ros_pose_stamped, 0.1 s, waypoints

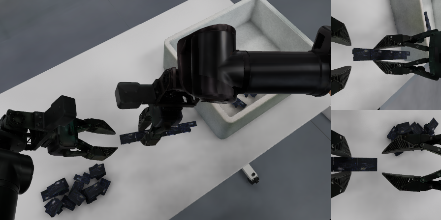R 464 -66 85, 15 39 -91, 93 -36 0, 26. L 490 8 89, -26 -69 -68, -94 35 0, 40. Camera 172 55 834, 38 -25 -89, -55 -84 0
right_pose: {position: {x: 0.4639, y: -0.0664, z: 0.0847}, orientation: {x: -0.805, y: -0.554, z: -0.175, w: 0.121}}
right_gripper: {position: 0.0259}
left_pose: {position: {x: 0.4895, y: 0.0076, z: 0.0895}, orientation: {x: 0.522, y: -0.753, z: 0.230, w: 0.329}}
left_gripper: {position: 0.0405}

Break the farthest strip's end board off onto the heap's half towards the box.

right_pose: {position: {x: 0.4625, y: -0.0638, z: 0.0853}, orientation: {x: -0.805, y: -0.554, z: -0.176, w: 0.122}}
right_gripper: {position: 0.0000}
left_pose: {position: {x: 0.4904, y: 0.0069, z: 0.0891}, orientation: {x: 0.528, y: -0.749, z: 0.230, w: 0.327}}
left_gripper: {position: 0.0418}
